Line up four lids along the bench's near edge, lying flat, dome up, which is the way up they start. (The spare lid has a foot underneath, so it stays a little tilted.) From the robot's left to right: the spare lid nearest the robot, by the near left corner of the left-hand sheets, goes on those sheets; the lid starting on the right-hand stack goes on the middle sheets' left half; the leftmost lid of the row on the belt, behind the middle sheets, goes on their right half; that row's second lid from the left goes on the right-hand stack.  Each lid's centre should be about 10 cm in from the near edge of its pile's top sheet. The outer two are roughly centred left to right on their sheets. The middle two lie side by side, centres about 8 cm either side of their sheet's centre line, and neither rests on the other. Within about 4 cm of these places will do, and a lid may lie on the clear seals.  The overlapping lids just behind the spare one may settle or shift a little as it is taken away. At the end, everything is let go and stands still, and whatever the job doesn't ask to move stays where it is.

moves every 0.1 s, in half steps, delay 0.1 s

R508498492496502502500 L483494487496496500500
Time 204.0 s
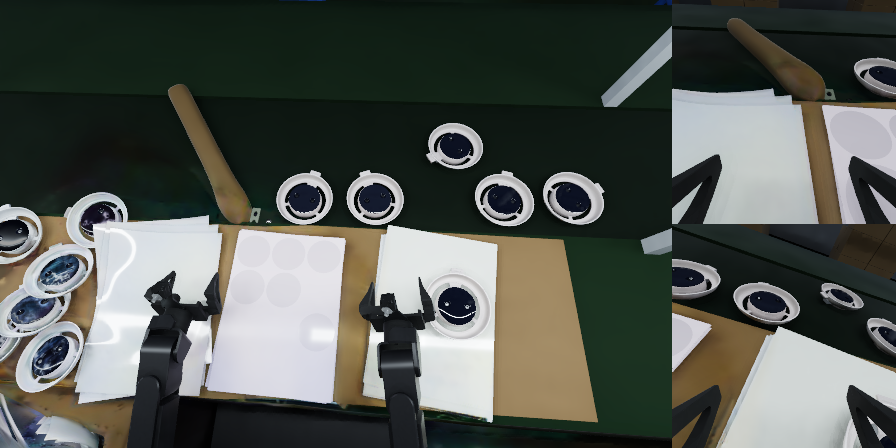C569 R525682283506534594595470504099e539680163 L411686288506536593600497495099e394683168

R519500485492506504500 L464488474490494499500
R527494478492508508500 L446476463490490497500
R533494474490510509500 L429476456488486499500
R529494478492508504500 L442480463492490500500
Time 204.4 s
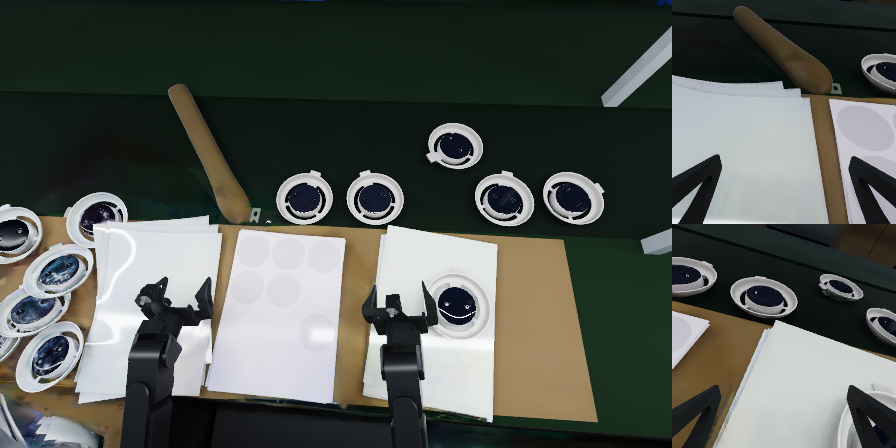C569 R528682279509541591597476502099e539680161 L403683282501545589600495501099e392682165

R529492480492508504500 L446476465492492500500
R533494476490508507500 L439478457486490501500
R537492476490508507500 L433474458490488503500
R537492474490508505500 L437474458490488501500
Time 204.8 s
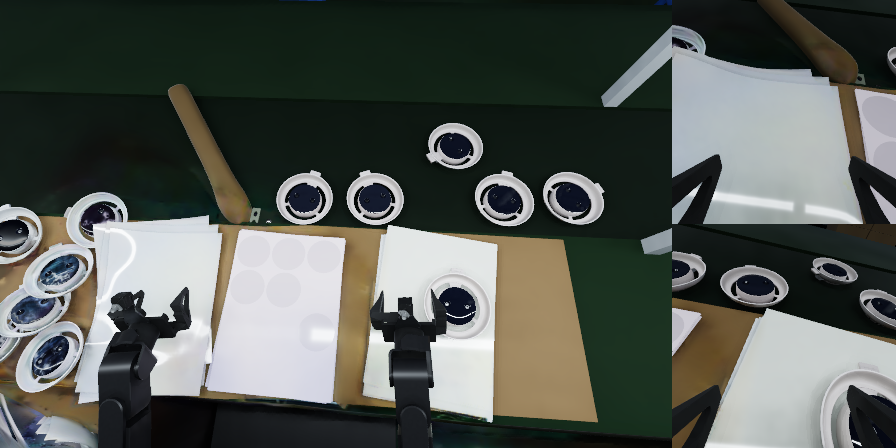C569 R532681275511548587598481498099e539679159 L393680275496553585599494508099e388680161

R537492474490510507500 L437476456488488499500
R535494474490510507500 L438474460490490501500
R535496474490510505500 L435478458488490501500
R537496474490508507500 L435482456486488501500
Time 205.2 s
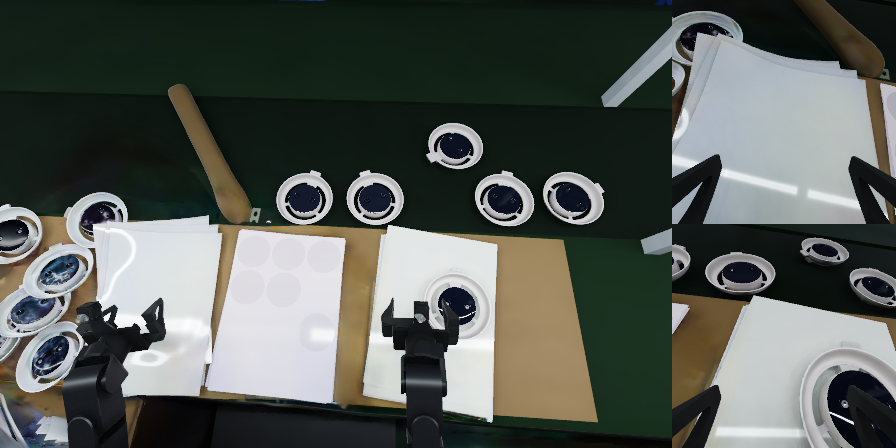C569 R537681271513554583599486494099e540679157 L384678269492560580599493515099e384679158

R535498474492508506500 L437482458488488501500
R539500474490510505500 L439488457490490501500
R534502472488510507500 L435494454488490501500
R535500476490508505500 L437500454486490501500
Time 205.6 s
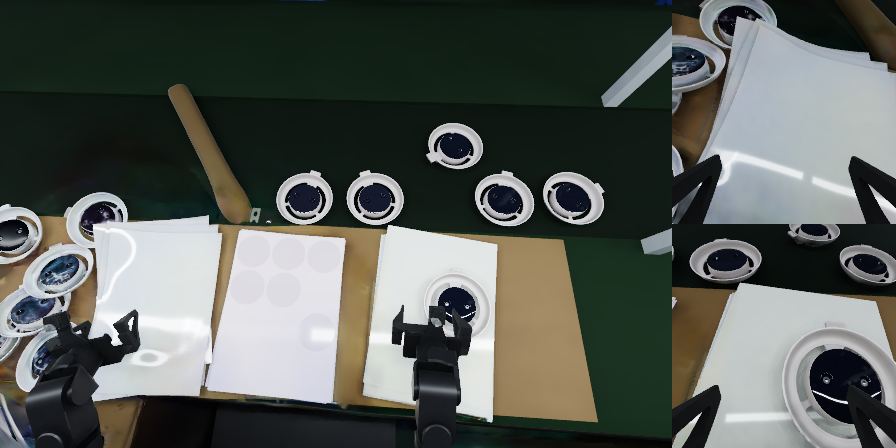C569 R542681266514561578599491489099e541678155 L372677261487567573597493523099e379676154

R535502476490508505500 L435498456486488501500
R537504474490510507500 L437498456486488499500
R535504474490508507500 L437498458488490501500
R534504472490508505500 L437500456486490501500
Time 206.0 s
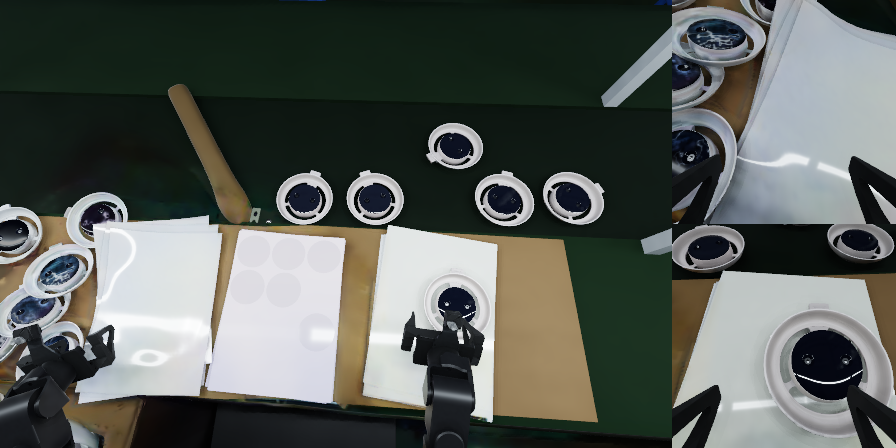C569 R547682261514567573599496484099e543677153 L360677252483574565595495531099e372671148

R536502472490510505500 L433504452484488501500e450462467
R533502474490510507500 L437502458486490501500e448458469
R533508484492508504500 L435504456482492501500
R537512490492506502500 L433506454484488499500
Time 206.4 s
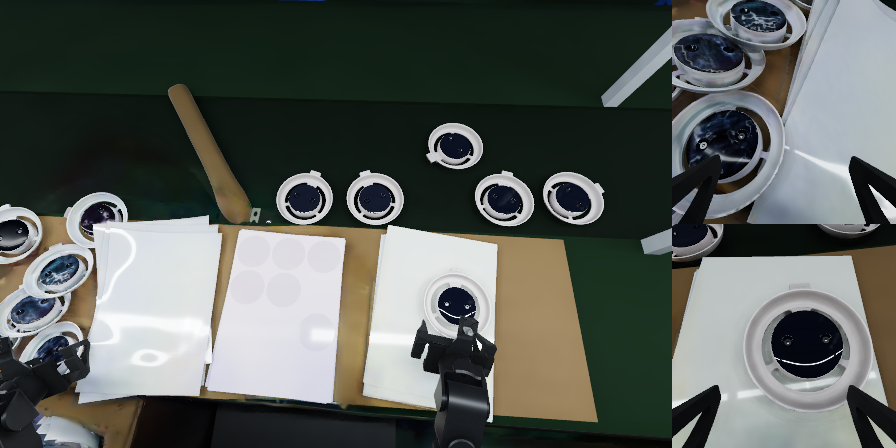C569 R552683258515571568598500479099e544676151 L349678244480580557593497538099e365665143

R538518492492506504500 L433504456486488501500
R532520502494504502500 L444516469486490499500e455456477
R523522511 L451520485490492501500e451456487
R517520513 L457522488490498503500
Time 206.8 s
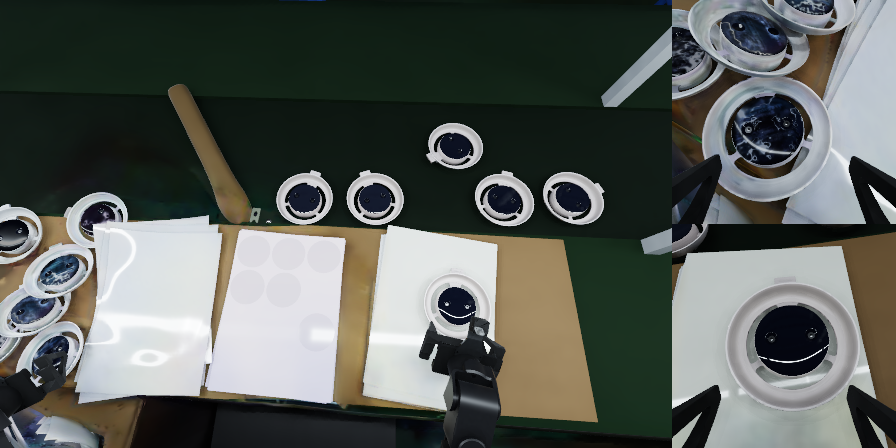C569 R555686257515574566597501477099e545676151 L338679239476583551590499544099e361661140

R513514515 L475526489492498498500
R511508509 L483518491494498498500
R509508510 L488514499e476478499
R509506512 L492514504e472476502
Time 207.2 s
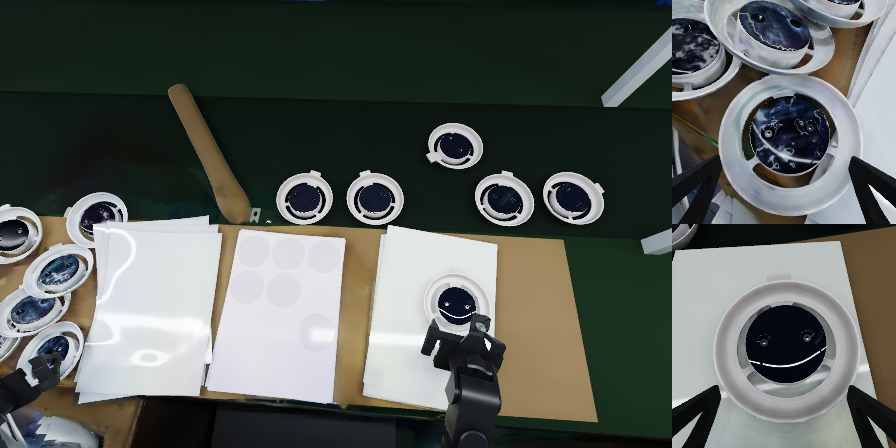C569 R557687259515574566597501476099e546676153 L335682239476584549589499545099e357658140

R509506512 L492516502492502502500
R507506510 L496518504
R505508510 L496516508
R505508512 L495512510
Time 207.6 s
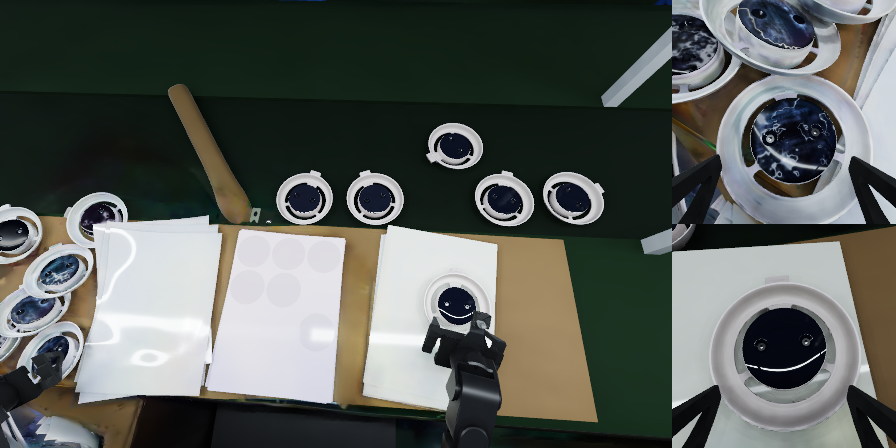C569 R557688260515574566597501476099e546676153 L335686239476585547589500545099e354656140

R507506510 L495506512e484490509
R504504508 L495500510e484488507
R504502504 L498498506
R504502506
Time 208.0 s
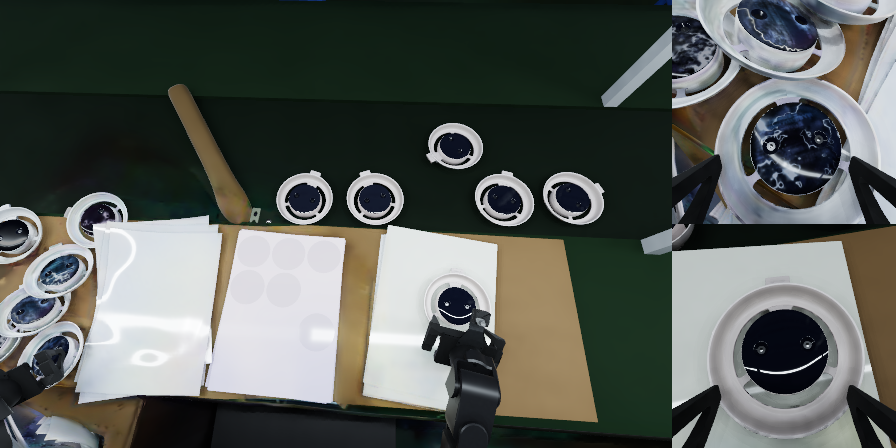C569 R557689261515574566597501476099e546676154 L334686241475585547589501545099e353655141

R504502504
R504502504
R504500504
hold
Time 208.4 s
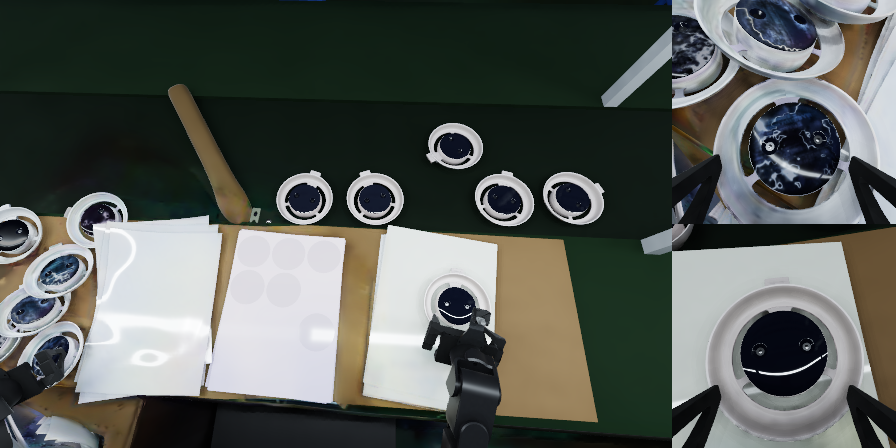C569 R558689262515574566597500477099e546676155 L334686241476585547589501545099e353655141

hold
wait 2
R503508514 L504512506502500498500
R504514528 L507522510502500496500
R503512524 L506520508
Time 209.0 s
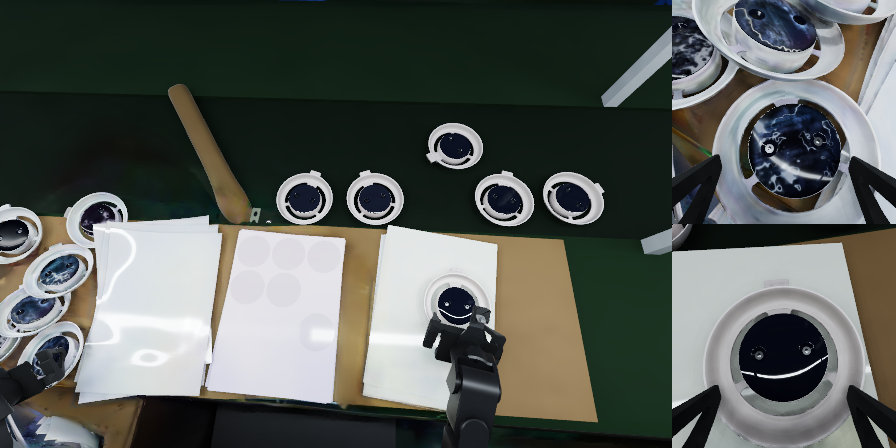C569 R558690265515574566597501477099e547676157 L334689241476585547589500545099e353655142

R505512520 L505516512
R505514516 L505516514504500496500
R505514520 L505520512
R503510514 L504516508
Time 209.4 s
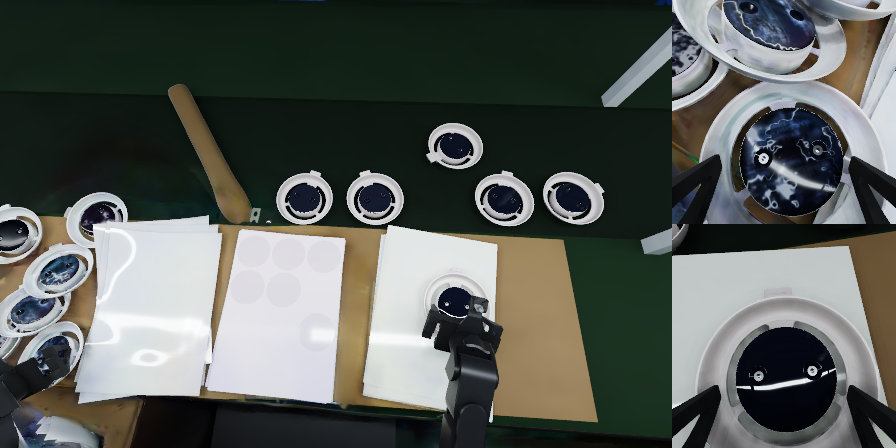C569 R558692268515574566597501477099e547677161 L333691243478585548590499545099e353656143

R505510510 L506514506
R503510510 L506512508
R505510510 L504514508
R503510512 L504514508
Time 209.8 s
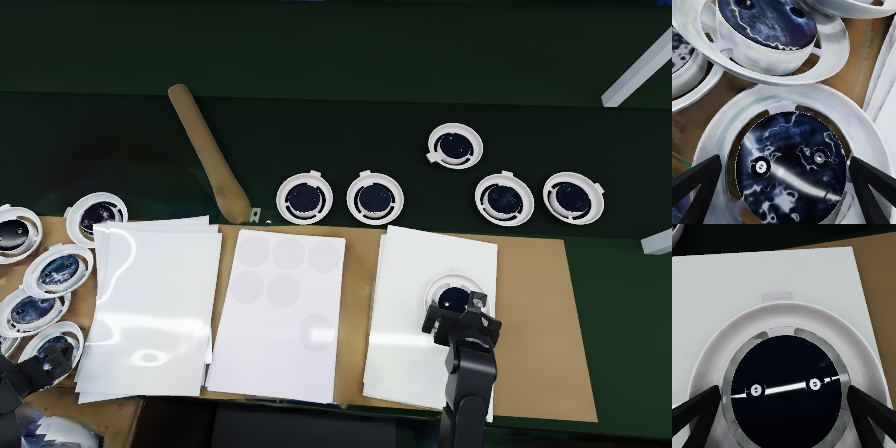C569 R559694271515574566597501477099e547677163 L333692244478585548590498544099e353656144

R505512510 L504514508
R502508506 L506510508
R502504502 L506508504
L506504502
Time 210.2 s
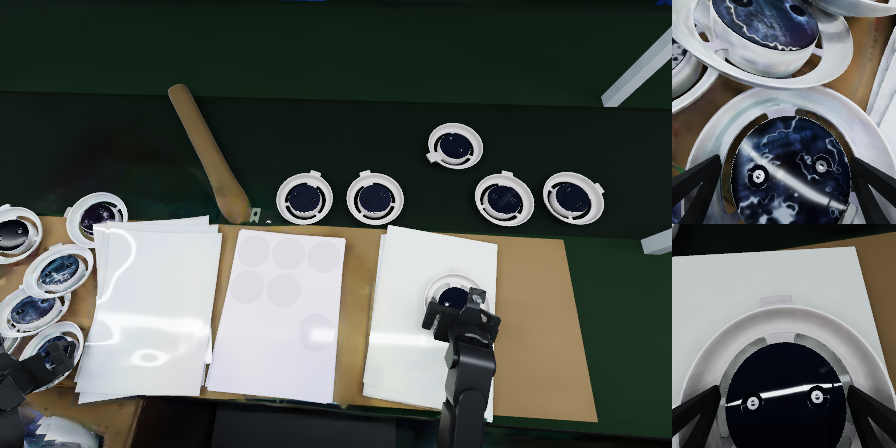C569 R559695272515574565597501477099e547677164 L333694245478585548590498545099e353657145

L506504502
L506504502
L506504502
L504504502
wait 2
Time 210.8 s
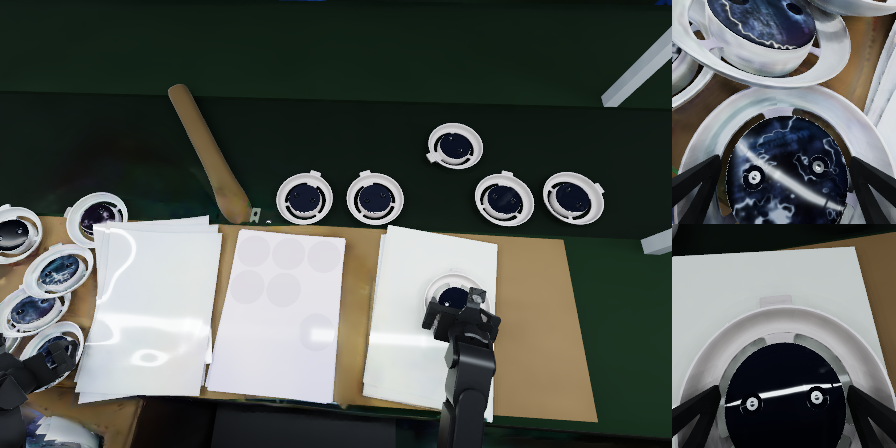C569 R559695272515574565597501477099e547677164 L334694245478585548589497545099e353658145

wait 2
R500500500500500498494 L500500498500500498494
R500500500500500498494 L500500498500500498494
R498500500500500500489 L500500500500500500489
R498500500500500500489 L500500500500500500489
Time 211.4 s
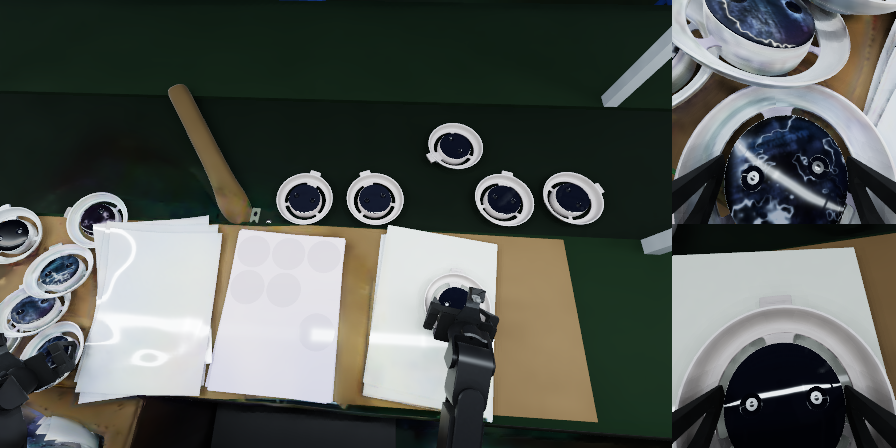C569 R560695272516574565597500477090e547677164 L334694245479585548589497545090e354658145

R498500500500500500489 L500498500500500500489
R498500500500500500489 L500498500500500500489
R498500500500500500494 L500500500500500500494
R498500500500500500494 L500498500500500500494
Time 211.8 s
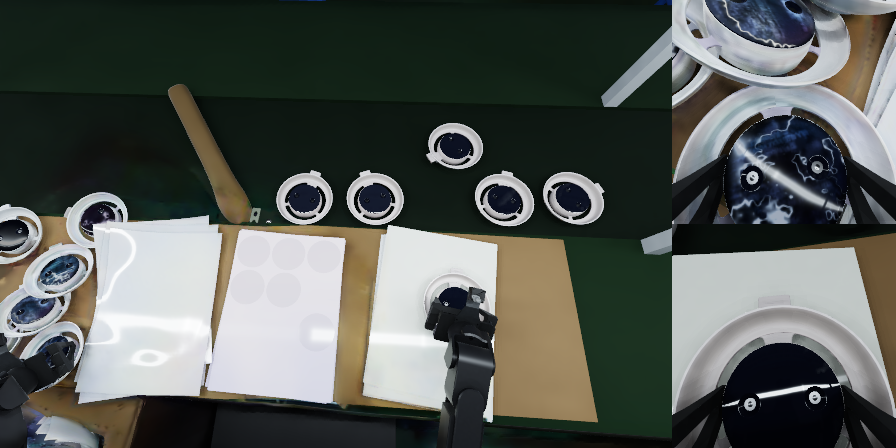C569 R560695272516574565597500477087e547677164 L334694245479585548589497545087e354658145

R496490500500500500494 L497492486500500500494
R494480500500500500504 L492488470500500500504
R494474500 L487472455
R494468502 L487462451
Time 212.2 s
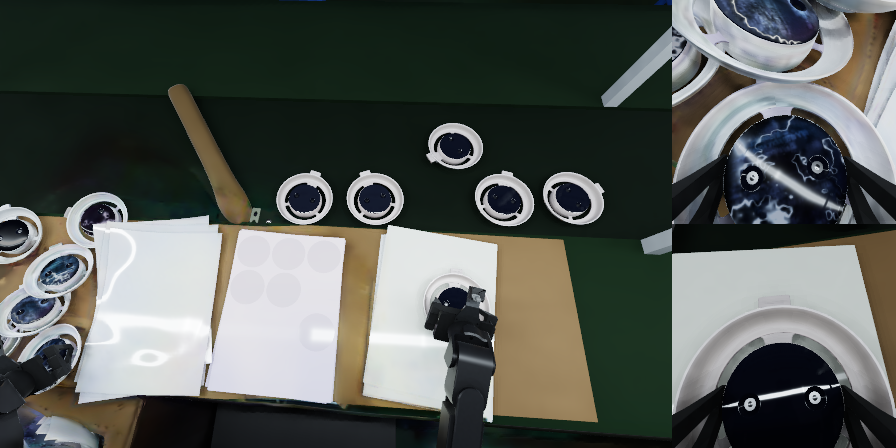C569 R559695271515576563597500477087e547677164 L333693241480586547589496545087e354656142

R494466504 L492458464
R496468506 L495460478
R498474504 L497462486
R498476504 L496464492
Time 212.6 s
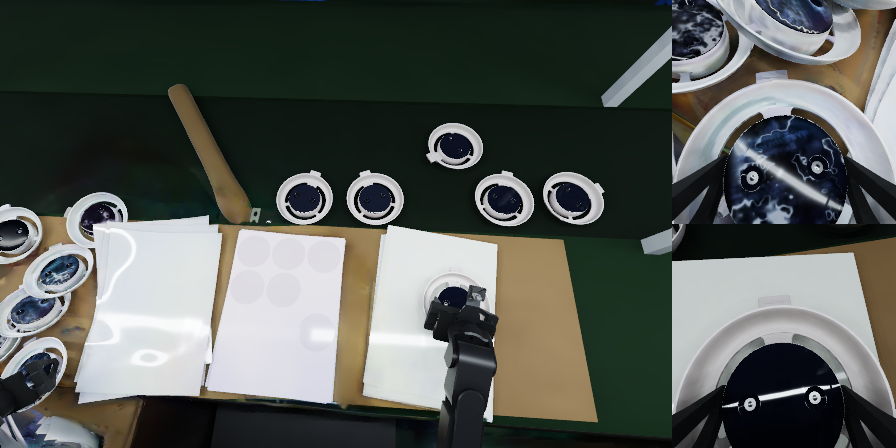C569 R558691271515576564597500477087e547677165 L332687236480586547589496545087e354653137

R498478504 L496468494
R498478504 L494472494
R500480502 L494472494
R500480502 L494470496e475470491
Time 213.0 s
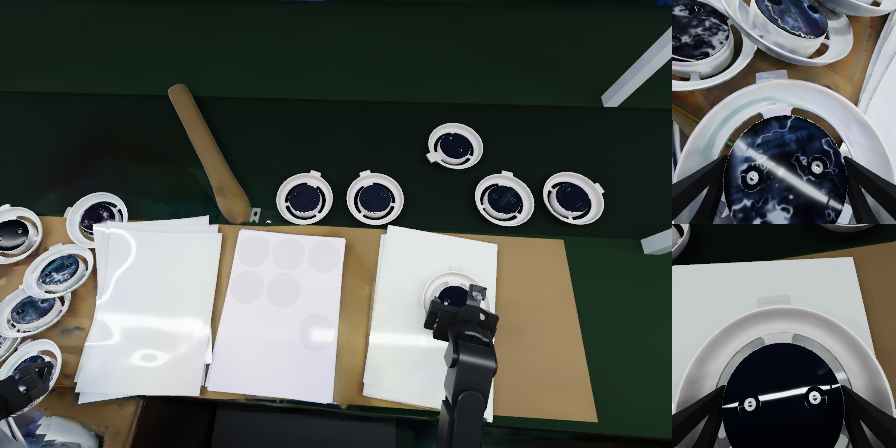C569 R558689271515575564597500477087e547677166 L332684235480586547589495546087e353652136

R500480504 L492470496e474468494
R500482504 L492472498498504506500
R500484504 L496480500
R500486502 L496484500
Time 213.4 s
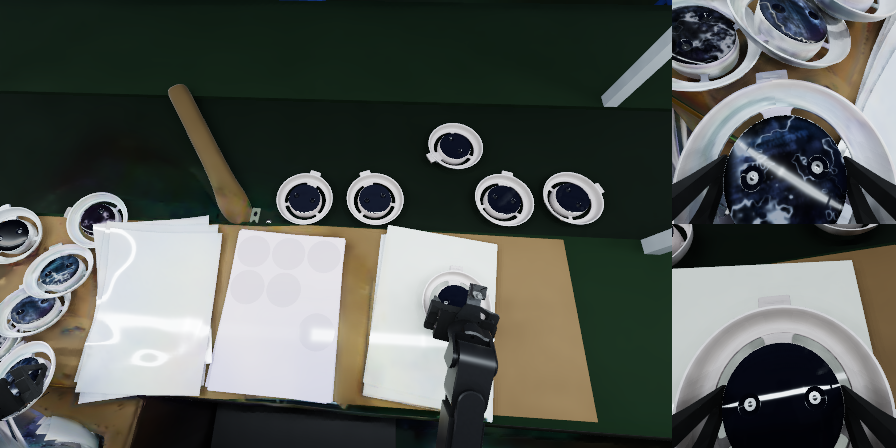C569 R557688272515575564597500477087e547677166 L332682234480586547589495546087e351650135

R500488502 L496486500
R502488502 L494486500
R502492502 L494488500
R502494502 L494488500
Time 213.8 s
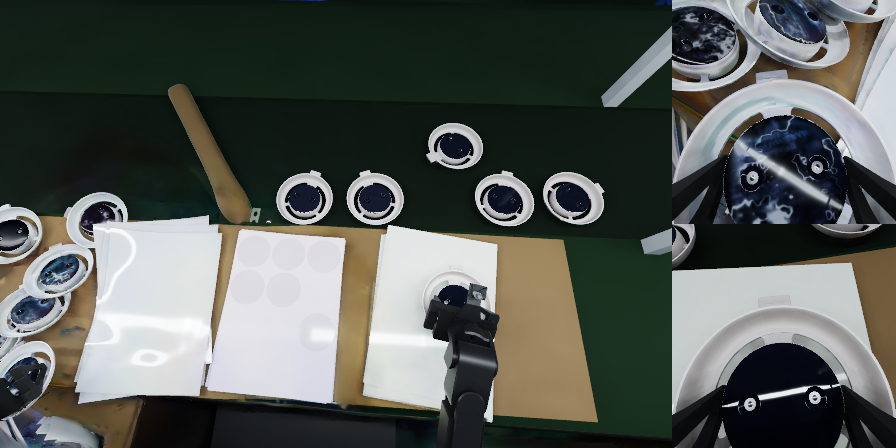C569 R557687272515575565597500477087e547677166 L332681234480586547589495546087e351649135

R502496500 L496490500
L498494500
hold
hold
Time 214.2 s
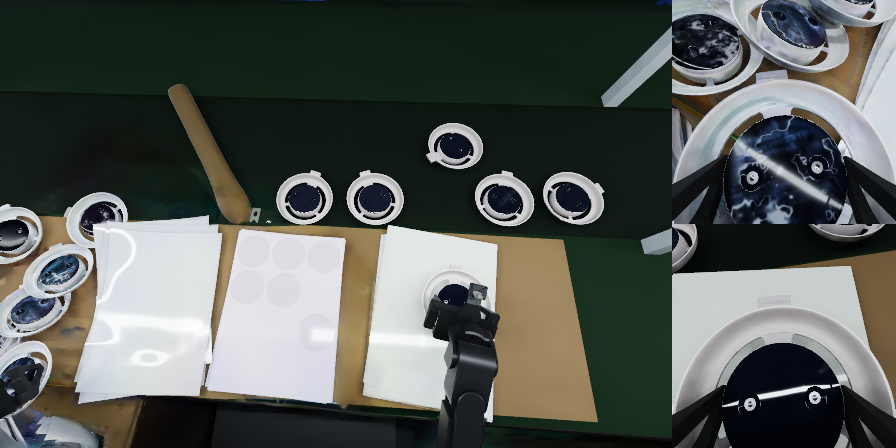C569 R557687272515574565597500477087e547677166 L331680234479586547589497545087e350648135

hold
R478500495500494500500 L512500499500504502500
R453498491500488500500 L522498501
R429500486500484500500 L532500500500506500500
R415508481498482502500 L538504502500508498500
R417512483498484504500 L536508500500506498500e498494496
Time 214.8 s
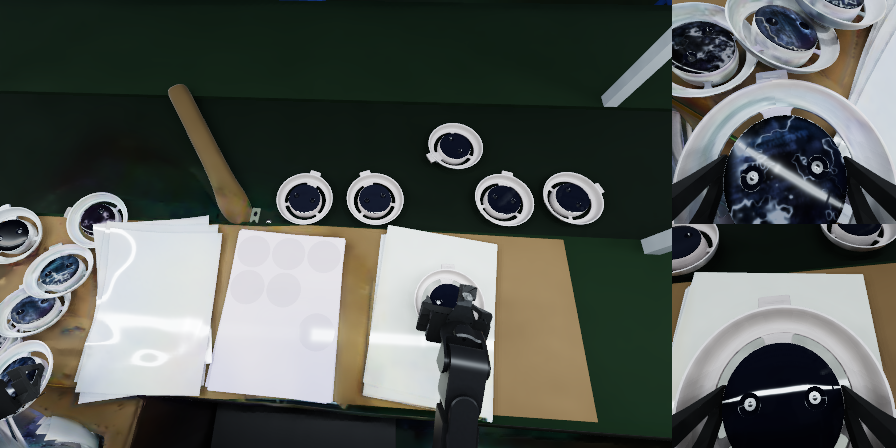C569 R549685271512574567599498485087e546677165 L335678235480585549591497542087e350648134

R417508485498484504500 L536508498500506498500e496492496
R417506485498482504500 L542508496498508498500
R413504483498482504500 L542502504500508500500
R411506481498482504500 L546502505500510500500
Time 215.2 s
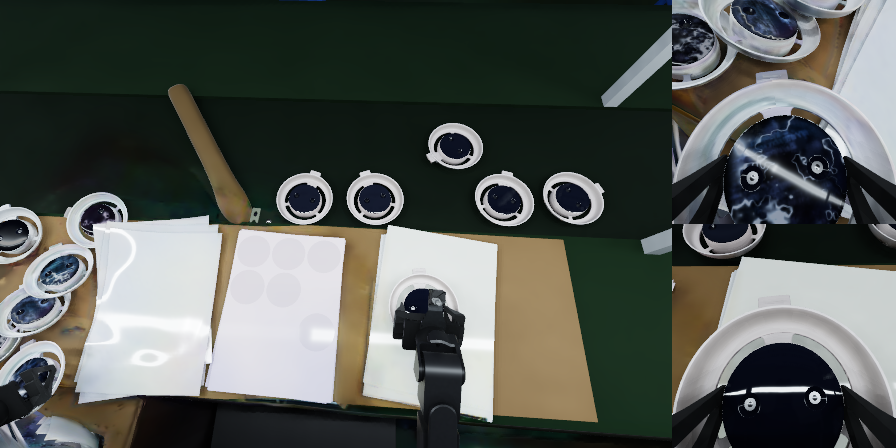C569 R535685269504574567600498496087e543678164 L341678235481585550592497539087e350647134

R409506481500480504500 L548506505500510498500
R413506481498482504500 L548506507500508498500
R413508481498482504500 L549506509500508498500e493502512
R409506483500482504500e480506497 L551504513502508498500e493504516
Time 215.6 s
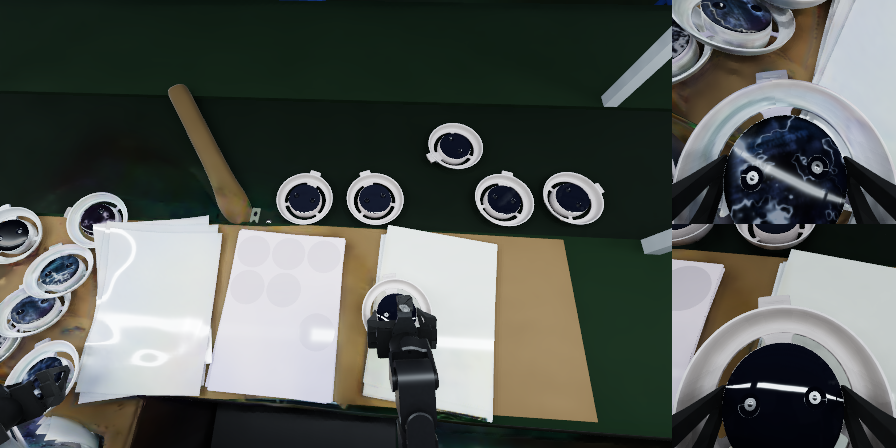C569 R521685266497574567600498508087e539680163 L348679235484586549594498535087e350647135

R411508481498482504500e482506497 L549502515502510500500
R413508479498480504500 L545500519502510500500
R413506481498482504500 L546500525504510498500
R411508479496482504500 L544500526504510500500
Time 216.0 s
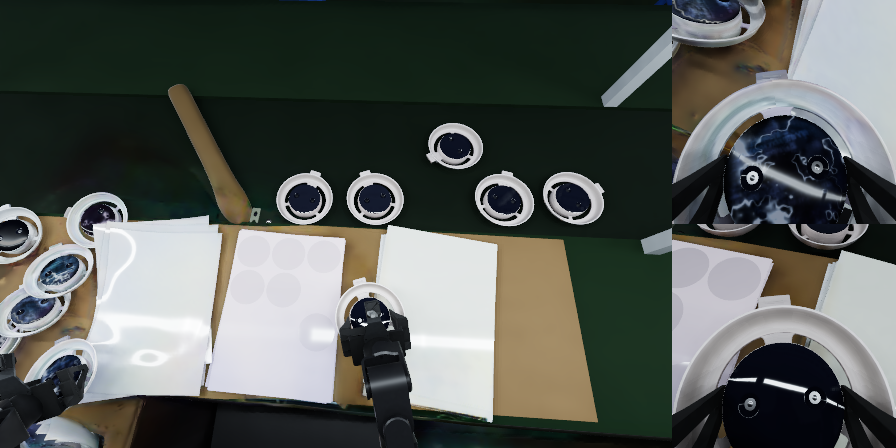C569 R504685263488574566598498521087e536681164 L357680237487586550596498529087e348649138

R409508481498482506500 L544502526502508500500e492510533
R413506481498482504500 L548504527502508498500e490510537
R413508479498482504500 L544502530504512500500
R411506481498482504500 L542502528504510500500
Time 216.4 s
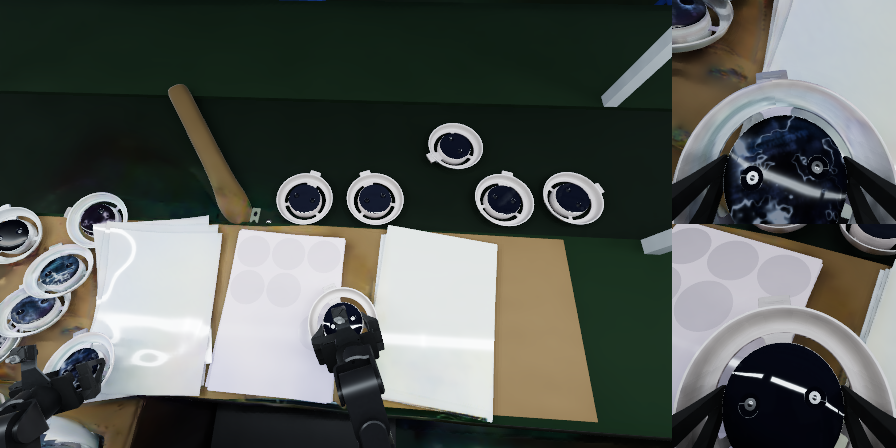C569 R492686261481574564595497531087e531682165 L363681240489586550597497525087e348650143

R411508481496482504500 L542504526502508500500
R411510481496482504500 L546504525502510498500
R411510481496482504500 L546504525504510498500e498514538
R411512481496482504500 L548506525502508498500e496514540
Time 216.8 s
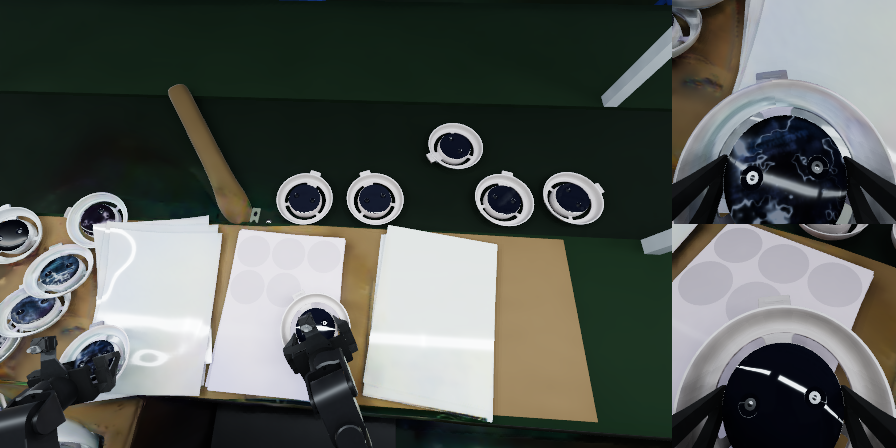C569 R475686258473574562590498543087e525683166 L371683244492586551598498519087e347653149

R413512483496482504500 L546502527502510500500
R411510483496482504500 L542500530504510500500
R411506485498482502500 L537506524504508500500
R409504487498480504500e476502531 L539510522502508498500
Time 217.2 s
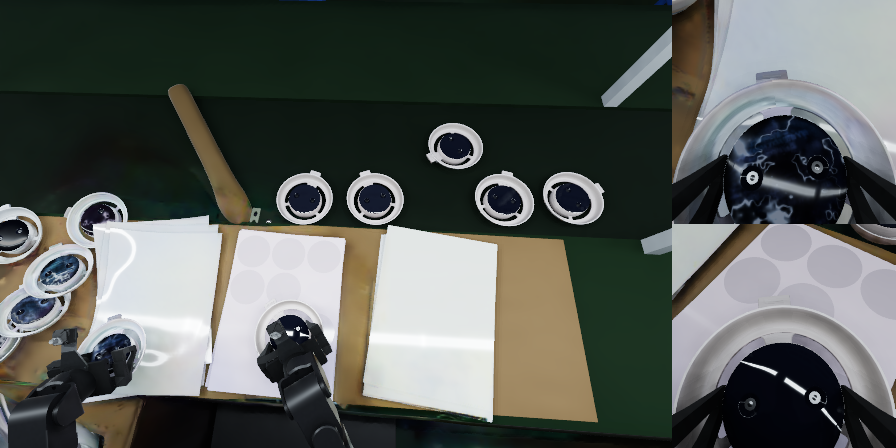C569 R461687254466574557585498553087e520684169 L378683247494585552599499513087e347655154

R411504487498480504500e480502535 L533516520e504514532
R413506487498480502500 L533520518e508516528
R419508485496482502500 L527524514
R439502492498488504500 L517514515
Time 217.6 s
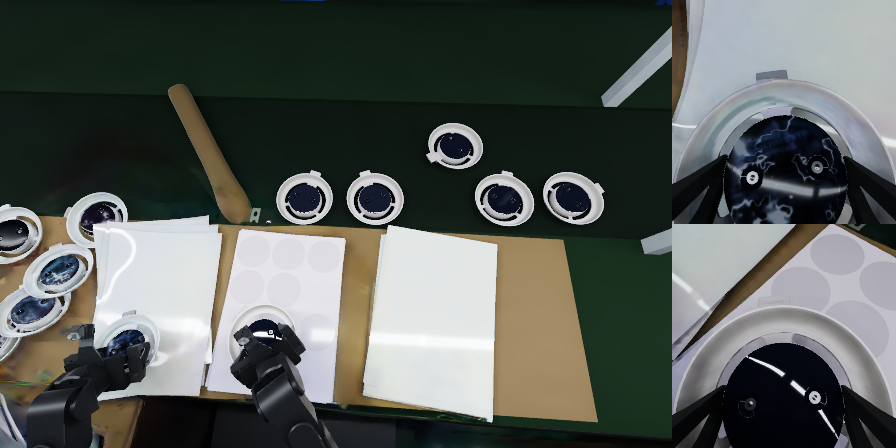C569 R448688252459575553579499562087e517684173 L382685249495585552599499511087e348657157

R452508495500494502500 L515514513
R458518494498494500500e495498522 L515516509
R447520489496492504500e496498526 L515518509e505508510
R455514493500490502500 L513516509e503506510
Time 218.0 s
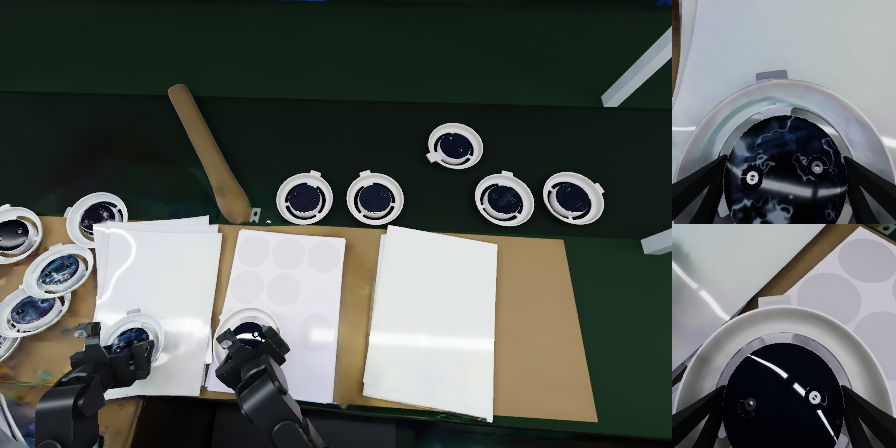C569 R440689252456573552576500565087e515684175 L383687250495585553599498512087e348658158

R474518494 L510514507
R482520493 L507510510
R486520495e507498512 L509510510
R490520495e511498513 L510510507
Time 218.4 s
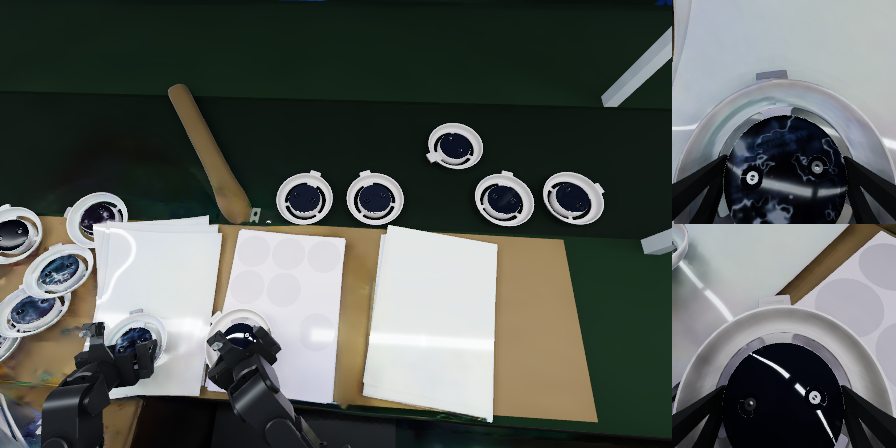C569 R438692251456573552576500565087e515684178 L383689250495585553599498512087e348658159

R490522495 L508510508
R494522496 L508510508
R490520495 L508510506
R492514494 L510508505
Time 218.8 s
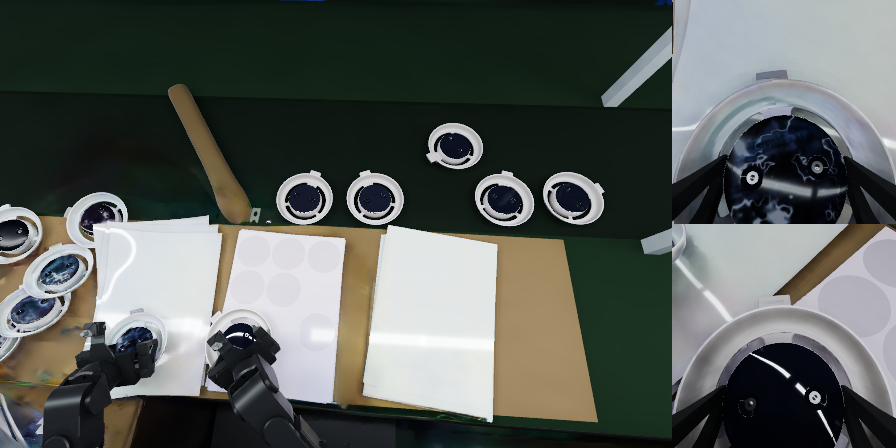C569 R437694252456573552575499566087e516684179 L382690250495585553599499512087e348658159

R494510492e504498508 L510508505
R494508494e504498508 L510508505
R494506496 L510506505
R494504498 L512506503
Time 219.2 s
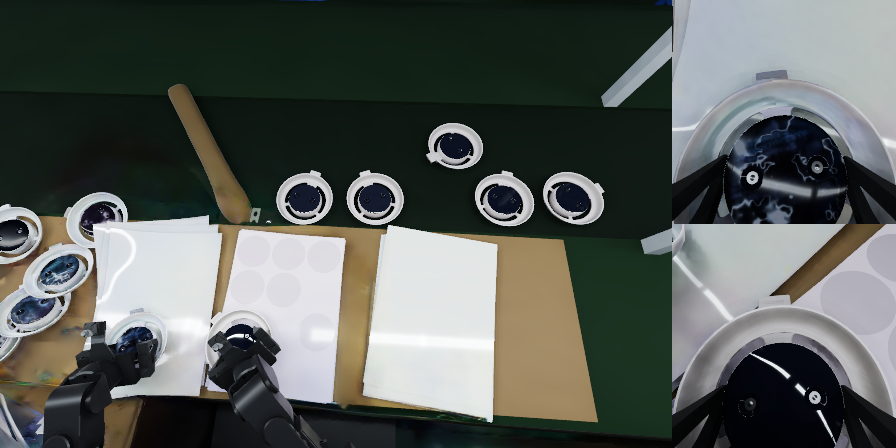C569 R437695251456574551575499566087e517684179 L383691250495585553599499512087e349658159

R494502498 L510504505
R496500498 L506502504
R496500500
hold
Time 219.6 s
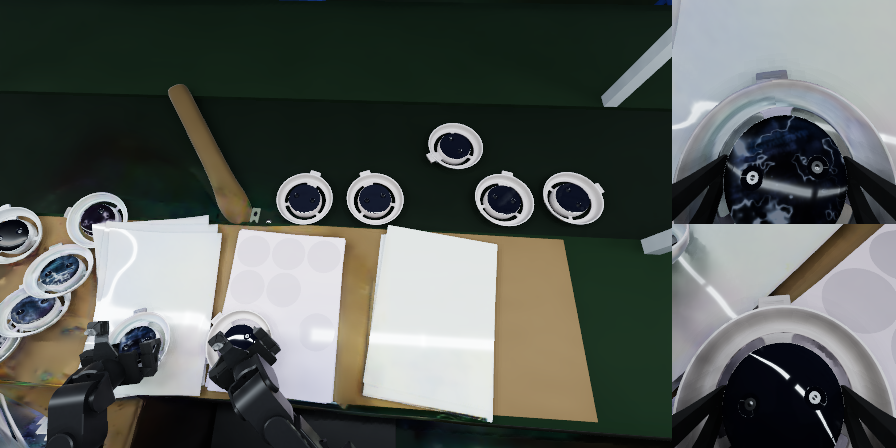C569 R437696251456574550575500566087e517684179 L384691251496585553599498512087e349659159

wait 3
R500500498498500500514 L502500500500502500514
R500500500498500500514 L500500500500502500514
R500498500500500500511 L500500500500500500511
hold
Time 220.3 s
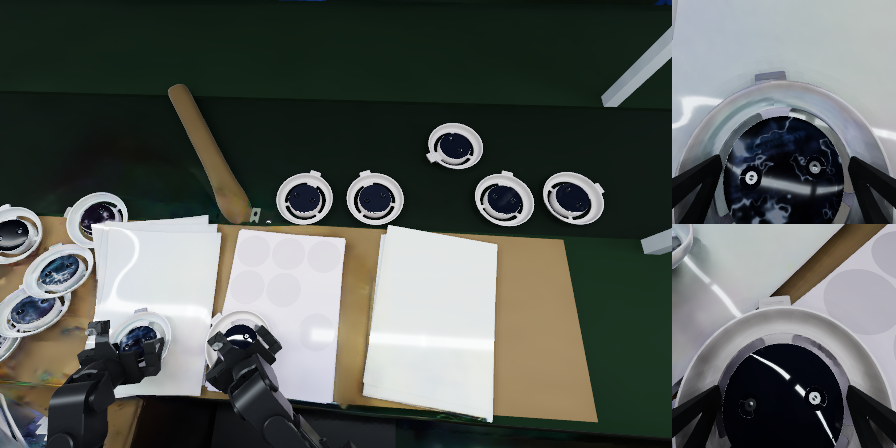C569 R437696251455574550575500566100e517684180 L384691251496585553599497511099e349659160

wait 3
R500478500 L498478504
R500452500 L497454510
R513430519502504502500 L512434537506506502500
R526418539506510506500 L525426555510510503500
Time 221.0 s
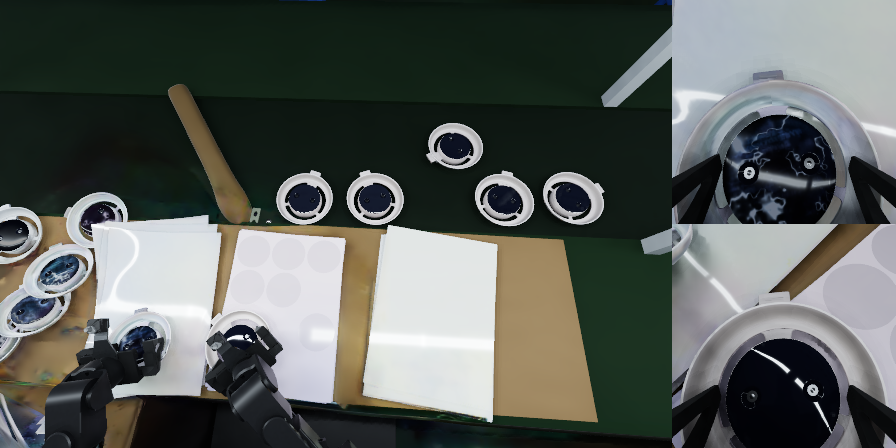C569 R438691250457577548575500566100e517684182 L385686253497586551599497511099e349659164

R545446553506512506500 L542454562510512501500
R557478557504514504500e538490534 L551486553508512502500e504506576
R563498554502514500500e546490531 L553508545502510500500e508508570
R571508556504512496500 L553512545502510502500
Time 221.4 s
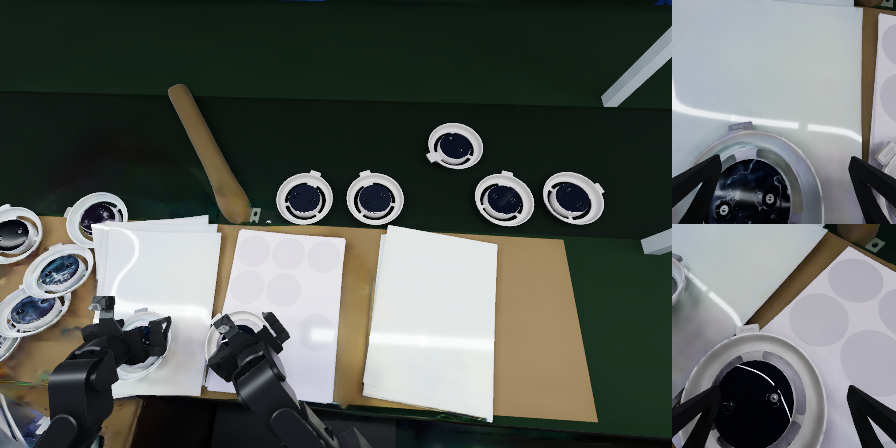C569 R446684260458574553579501561100e519682187 L395680264502583556600496502099e351662178

R569508556502514498500 L549510551504508502500
R567508554500514498500 L559514547502510498500
R569510556500514498500 L555514547502510500500e527512559
R569510556500514498500 L553512549504508500500e526506561
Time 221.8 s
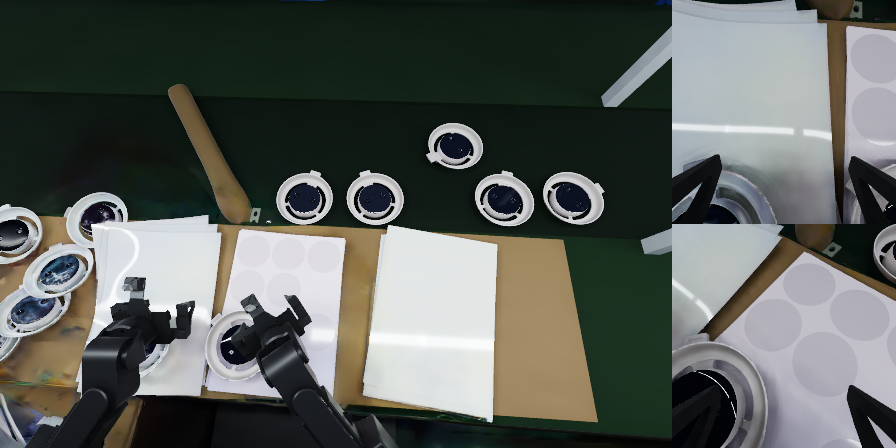C569 R456683269462573557584501555100e526681191 L405681273505581559600497495099e356665190

R569512554500514496500 L553512549502510500500
R571510556500514496500 L557514547502510500500
R571510556500514498500 L557514549502510500500
R573510556500514498500 L557514547502508500500
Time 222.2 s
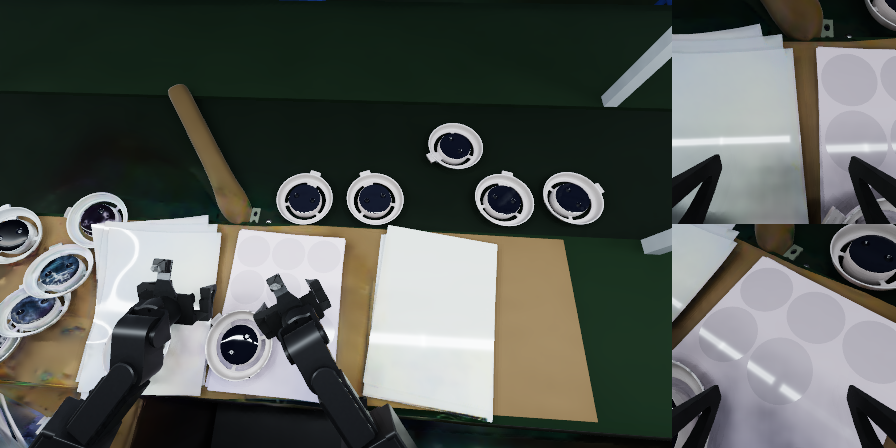C569 R467684279467572560588501548100e530679194 L416682283509579561599497488099e362666200

R571510554500514498500 L553512549504508500500
R571510554500514498500 L555512549502510500500
R571510554498512498500 L553514547500508500500
R573510554498514496500 L555512549502508500500
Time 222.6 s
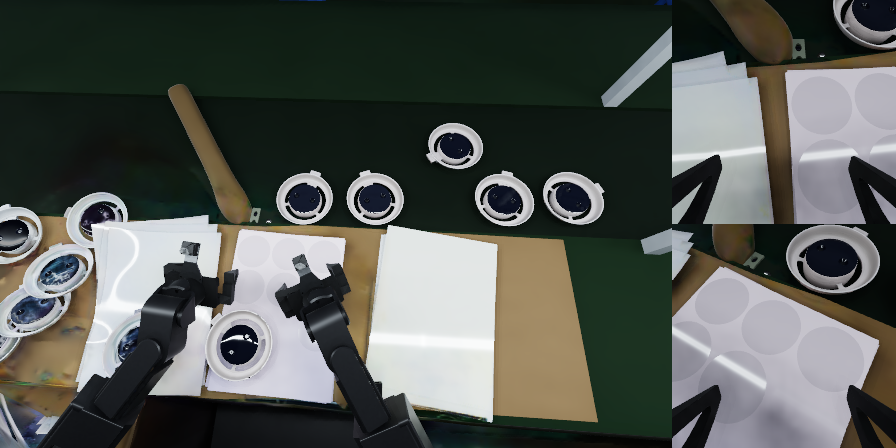C569 R479686290471573563591501541100e535676198 L428683294514577563598498481099e370667210

R575508556500516496500 L557514547502510500500
R571508554500514498500 L555516547502510500500
R573510552500514500500 L553516547502508500500
R575510554500514498500 L555516547502508500500
